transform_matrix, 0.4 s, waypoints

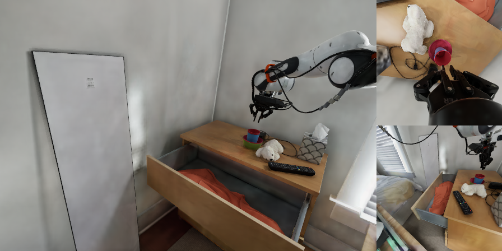R 712 -396 174, 20 -10 -98, 86 49 12, 22. Camera 172 595 507, 71 -60 -36, -62 -78 7
matrix: -0.466 0.863 0.195 0.712 0.866 0.491 -0.099 -0.396 -0.181 0.123 -0.976 0.174; gripper: 0.022

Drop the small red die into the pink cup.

matrix: -0.485 0.862 0.147 0.681 0.863 0.499 -0.084 -0.378 -0.146 0.086 -0.986 0.183; gripper: 0.060
